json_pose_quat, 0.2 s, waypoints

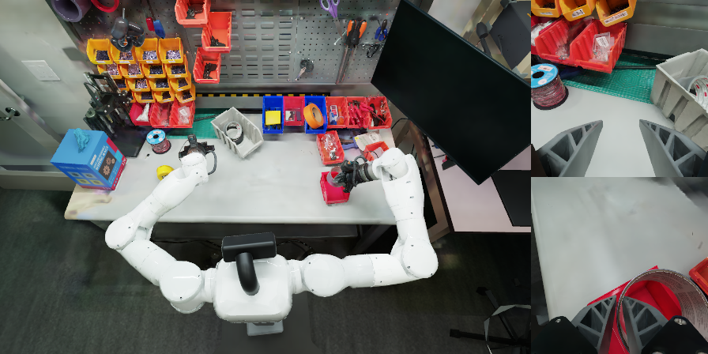R 394 -368 138, 28 53 -80, 88 -48 -1, 5. L 613 210 185, 81 12 -57, 14 -99 0, 34. Camera -153 -39 1189, 50 -3 -87, -10 -100 -2
{"right": {"position": [0.394, -0.368, 0.138], "rotation": [0.166, -0.816, -0.484, -0.270], "gripper": 0.005}, "left": {"position": [0.613, 0.210, 0.185], "rotation": [0.033, -0.885, -0.063, -0.461], "gripper": 0.034}}

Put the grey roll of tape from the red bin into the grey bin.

{"right": {"position": [0.395, -0.369, 0.140], "rotation": [0.164, -0.815, -0.484, -0.271], "gripper": 0.000}, "left": {"position": [0.608, 0.208, 0.182], "rotation": [0.032, -0.886, -0.065, -0.458]}}
